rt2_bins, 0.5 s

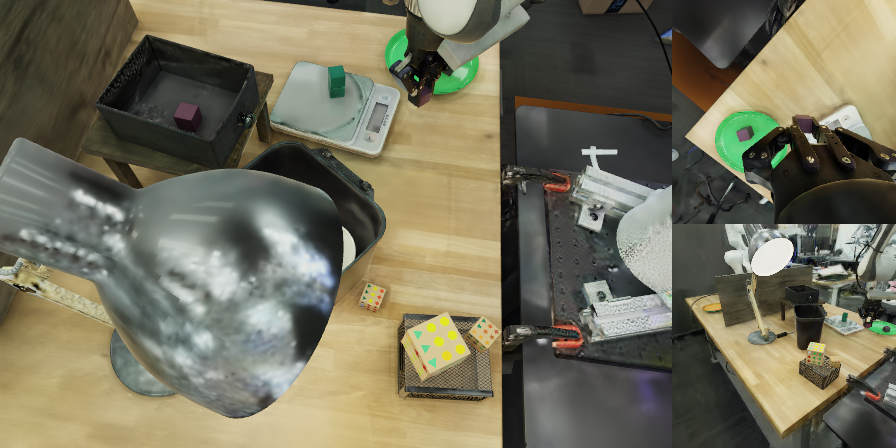R 359 -239 66, -6 6 -100, 70 71 0, 25. Camera 439 331 691, 4 -44 -90, -99 -13 2

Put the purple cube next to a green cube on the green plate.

0 136 80 128 128 128 128 254
